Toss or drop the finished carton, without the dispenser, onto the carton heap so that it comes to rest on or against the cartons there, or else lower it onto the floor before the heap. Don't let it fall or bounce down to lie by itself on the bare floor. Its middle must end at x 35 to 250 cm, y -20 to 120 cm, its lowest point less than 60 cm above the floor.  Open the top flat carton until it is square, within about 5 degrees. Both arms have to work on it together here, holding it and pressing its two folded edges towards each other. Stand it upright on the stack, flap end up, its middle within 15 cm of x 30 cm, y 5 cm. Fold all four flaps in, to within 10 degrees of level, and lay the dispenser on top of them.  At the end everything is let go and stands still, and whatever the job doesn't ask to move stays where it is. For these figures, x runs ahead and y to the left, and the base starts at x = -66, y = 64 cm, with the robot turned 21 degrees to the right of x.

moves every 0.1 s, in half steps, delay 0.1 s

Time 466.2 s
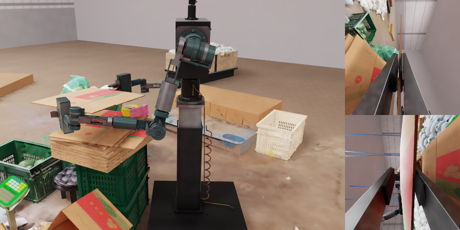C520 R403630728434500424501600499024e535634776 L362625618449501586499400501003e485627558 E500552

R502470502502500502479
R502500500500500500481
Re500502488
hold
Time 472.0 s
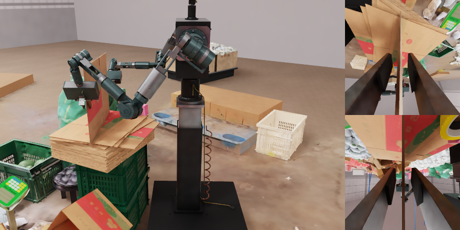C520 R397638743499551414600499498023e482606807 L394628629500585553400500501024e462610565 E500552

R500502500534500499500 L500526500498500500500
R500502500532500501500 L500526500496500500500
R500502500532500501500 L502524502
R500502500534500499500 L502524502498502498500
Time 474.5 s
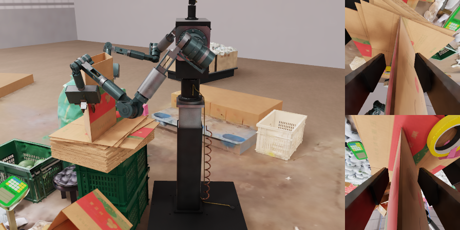C520 R396635739500587450600500499056e471596807 L394635634501587550400501501055e462610567 E500552

R499496478500494500514 L501498522500496500516
R499496476498494500500 L501498524500496500500
R499496478 L501498522
R499498478500496500500 L503496524500496500500
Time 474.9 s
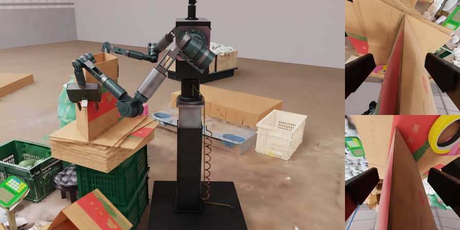C520 R396634735502587450600500503079e469595804 L393633637498587549400500496079e462610569 E500552

R501498476500494500500 L503496524500494500500
R502496478 L502498522
R500496480500496500500 L502498522502498500500
R500500482 L500498518
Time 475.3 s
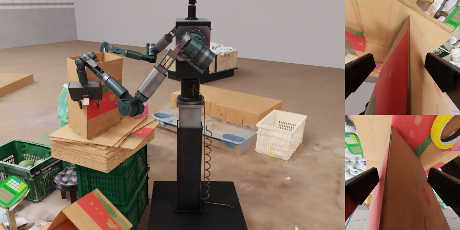C520 R396633730503587450600499505079e467595801 L394632642496587549400500492079e462610572 E500552

R502500484 L500500516
R502500488 L500500514
R500500488 L502500512
R500500494 L502498506
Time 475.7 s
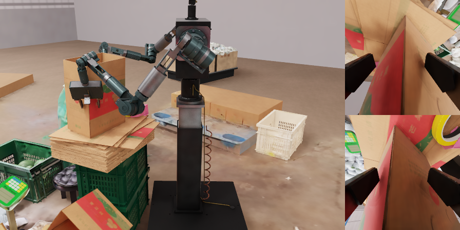C520 R396633727504587450600499506079e466596799 L394632645496587550400500492080e462610574 E500552

hold
hold
hold
R500498496 L500500506
R500496492 L500498510
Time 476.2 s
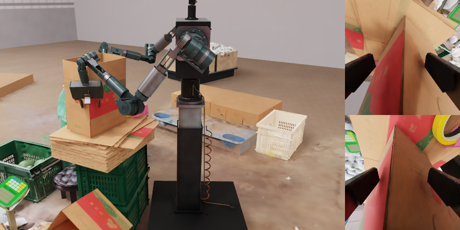C520 R396633726504587450600499506079e465596799 L394632646496587550400500492080e462610574 E500552

R500498494 L500498506
hold
hold
hold
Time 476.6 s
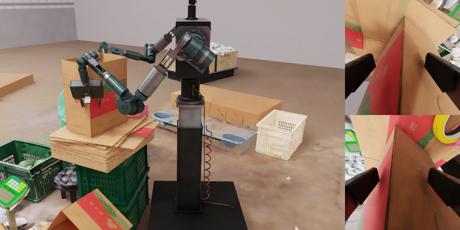C520 R396632725504587450600499507079e465595798 L394632647496587550400500492080e462609575 E500552

R488508502 L486508498
R474516505 L472516495
R493494538500494502500 L471494459498508506500
R518468572500488504500 L476468426498518512500
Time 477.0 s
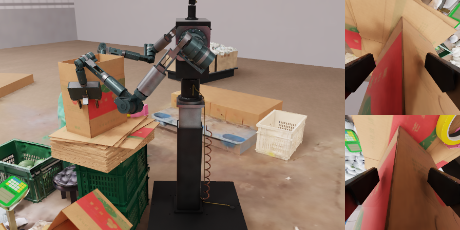C520 R394633727505586450600499508079e464594798 L391633645497587550400500495080e460608574 E500552

R524456578500488504500 L470456425498524516500
R526454571500486504500 L467452431498528518500
R531444539500480508481 L459440463497538526481e459448457
R536432511500474510481 L452430489497550534481e451432469
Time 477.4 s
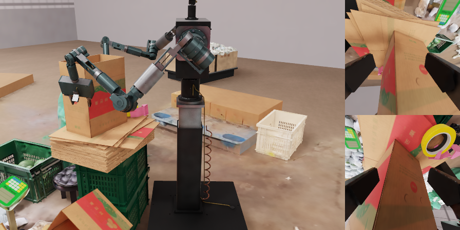C520 R399624741508586450598502520073e467590806 L385623631496587550402486516073e455601565 E500552

R538424493500470510475 L448424503495556538474
R540420485498468512479 L446420513495558540479
R540418483498468512474e480482488 L444416517497560540474
R540420483500468512479e476482483 L446416517497562540479
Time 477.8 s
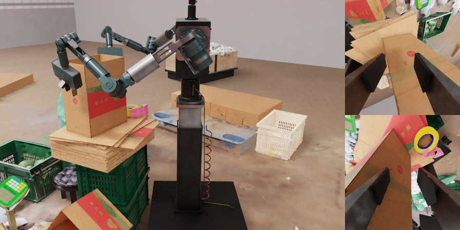C520 R408607739513587452590510542036e465585808 L374607632493587550427462556037e445585562 E500552

R539422475498468512478 L448420519497560538478
R539424475498468512482 L449422523497558538482
R533444455498472510488 L457440547497552534488
R529464433500476508493 L467460565497546530493
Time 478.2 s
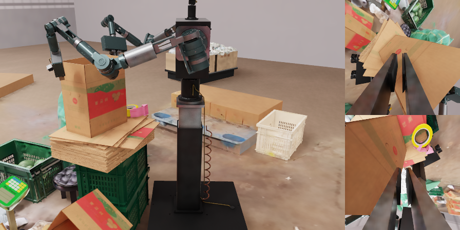C520 R417591734517588455576518562003e460580804 L362591638491585551474448582003e438567569 E500552

R521480438500482506500 L479476562496532522500
R513490450498488504500 L487488554498522514500
R507494474500494502500 L497494534502512506500
R502498494 L506498518
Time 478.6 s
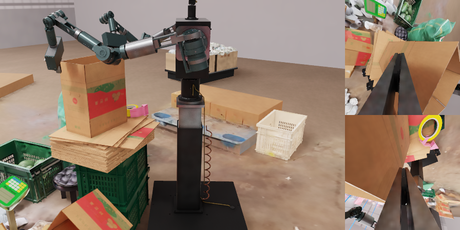C520 R421587722519588456567521571000e455579797 L358587649490585551501449586000e439558585 E500552

hold
hold
hold
R496492478 L517490528
R489484458500502502500 L533482555498502500500
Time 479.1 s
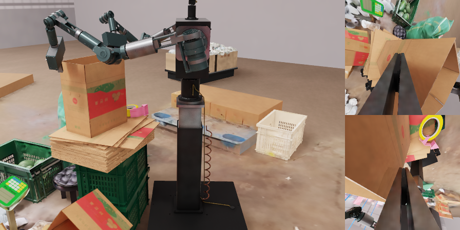C520 R421586721519588457567521571000e454578795 L358586651490585552501448585000e439558588 E500552

R475492443 L542490567
R463504437 L544502569
R463522439 L544526565
R467538443 L541546561
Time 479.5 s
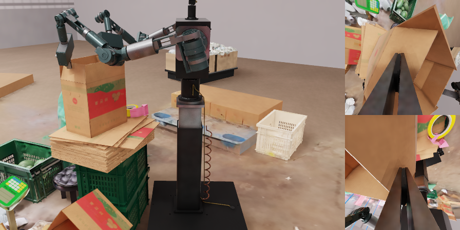C520 R415586710517589457568521570000e450576787 L367585665490585551502449586000e441562594 E500552

R475550457 L531554547
R483558466 L523556531e508538494
R492546482 L514546518e504528486
R498532494 L504538504
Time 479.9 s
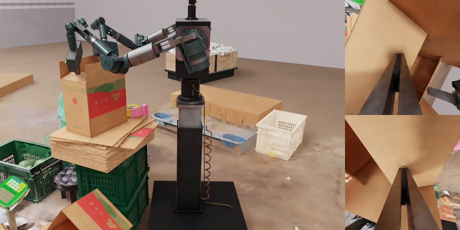C520 R409596701517589457568521571000e448577781 L373596674491585552502448586000e444570596 E500552

R492460500 L508464500
R486394504 L514394496
R474380507e469430465 L518378492
R468390509e473428465 L526388489e484446484
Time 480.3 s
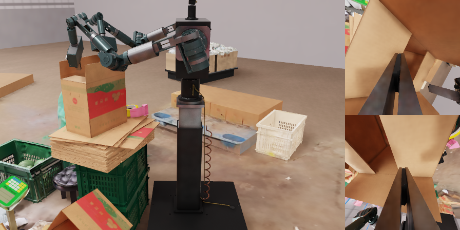C520 R407585702518589457568521571000e446571778 L376586673491586551502449586000e443567595 E500552

R438426518 L557426479e489500468
R409462532 L583462468
R391484541 L603488463
R383496543 L611500459
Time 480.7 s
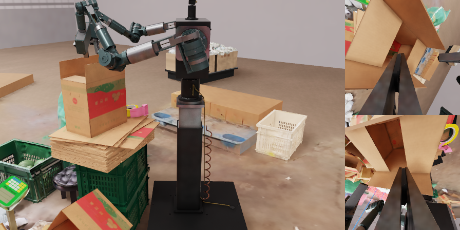C520 R391572708517588457567521571000e442554771 L391571669491585551502449586000e442568591 E500552

R397506537 L599514463
R413512532498504502500 L589520470e519554459
R454504511500500498500 L550516483e515518456
R506524490500498494500 L498538500
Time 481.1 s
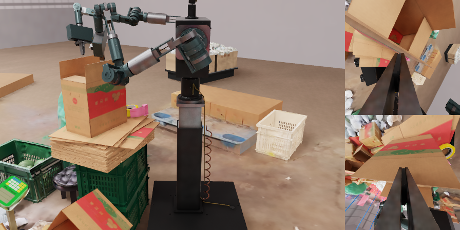C520 R370575716515589457568523569000e442530760 L411574662491585552502448585000e445581586 E500552

R519558478496498496500 L480566514
R545556473e556400409 L457556527
R567542466e587320366 L433534542
R603560466508498496500e606262318 L431534542
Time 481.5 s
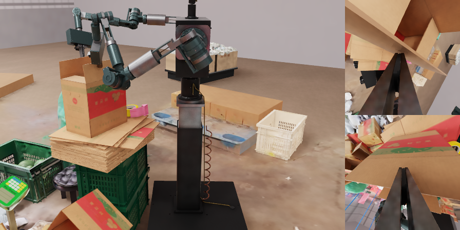C520 R371581710514588454568526569000e442534762 L404584666491585552502448586000e446585583 E500552

R633580455506496488500e621226263 L437544537e494476502
R627596473508500482500e618218223 L453556529e504482492
R606604496508508480500e609230192 L466562517e518496498
R568588518508514482500e595254182 L480550510e526496499
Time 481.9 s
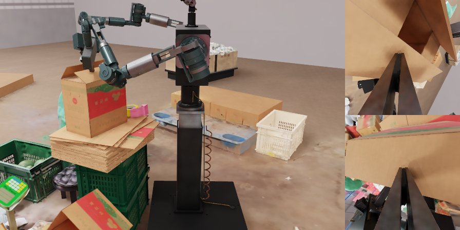C520 R384589699515588454562528573000e446531775 L392593674491585552502448585000e442583585 E500552

R531562531508516490500e577284184 L492536502e532492499
R504530522508506500500e555322187 L496518500e534482501
R500506502e543326189 L498508500e538474505
Re539316191 Le544470507
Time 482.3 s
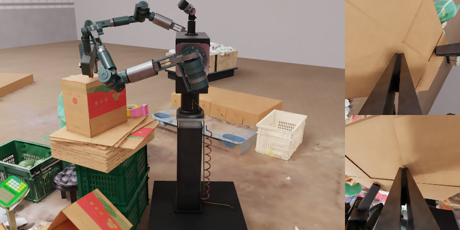C520 R391599703517588457568521570000e452525774 L390599675491585552503448586000e440587584 E500552

Re537302195 Le548470513
Re535296195 Le550468515
Re535296195 Le550468515
Re537296195 Le550466515
Re535296195 Le550466515
Re535296195 Le550468515
Re535296195 Le550468515
R500484500500500500514 L500482500
R502468500500500500507 L500466500
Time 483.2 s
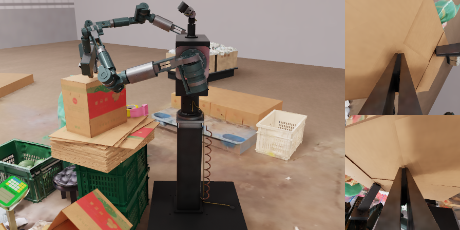C520 R390599703517588457568521570004e453527774 L390599675491585552503448586000e439587583 E500552

R513460524502496504506 L489458478
R525458547506490506507e521486550 L479456456e498488504
R546470583510484512511e536482585 L462472423e496502488
R558482605510482516509 L454488403
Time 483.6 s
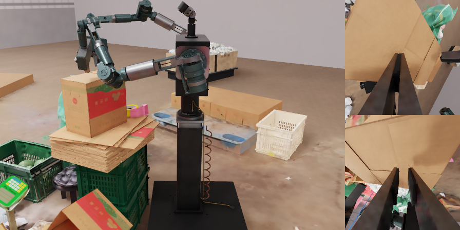C520 R395591710516591461563521575017e457523780 L386591667490585551503449586000e439583582 E500552

R564488617514480516511 L448494389
R565490619514480516509e570482601 L448494389
R564500611514482514510e568498597 L448494395e495494462
R560502603512482514509 L452494401e495492474
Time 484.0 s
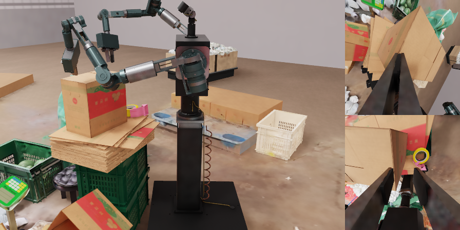C520 R409590735510596474548518586033e471517801 L376589644490585551502449586000e437582572 E500552

R556522585514482514508 L462494419
R549540567512482514506 L469496431
R545564549512482512500 L475496449
R541580533512486510500 L481496464
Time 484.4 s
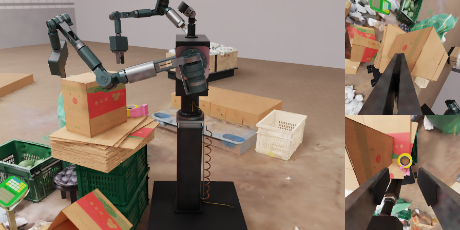C520 R420597751503599485534513593044e483517814 L368589627490585551502449586000e436580568 E500552

R534598511510486510500e501534530 L490498480
R530614495510486510500e480540520 L498500494
R526624487508488508500
R528628485508486506500 Le500502520
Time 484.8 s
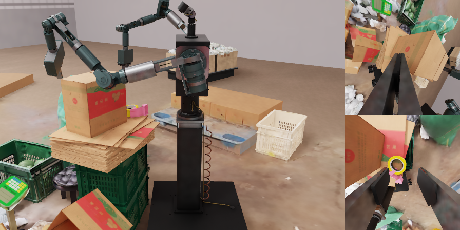C520 R426619753495600493523508597044e484522819 L366588623490585551502449586000e436580570 E500552

R528626485510486506500 Le501502524
R528626485510488508500 L500500504
R524600489508490506500e449538479
R522572491506490502500e460538487
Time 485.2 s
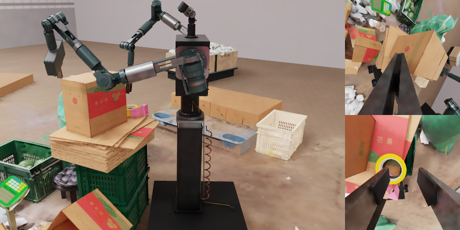C520 R431645751489599500514502599044e474526814 L366588624491585552502448586000e436580572 E500552

R510536494
R502508500 Le500500516
Le500500514
hold
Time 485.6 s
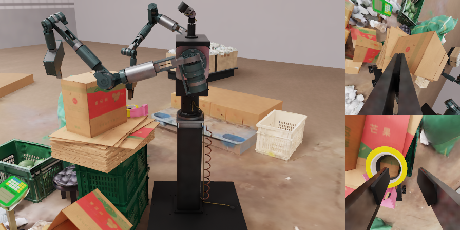C520 R433653750488599501511500599044e469531812 L366588623490585551502449586000e436580573 E500552

hold
hold
hold
hold
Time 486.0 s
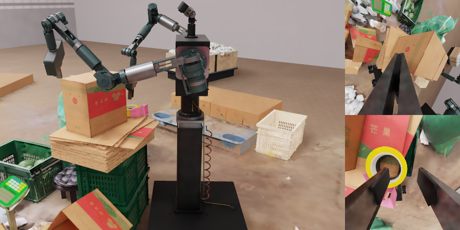C520 R433653750488599501511500599044e469531812 L366588623490585551502449586000e436580573 E500552

hold
hold
R500512500500496500500
R498522500500492500500
R496542502500484500500
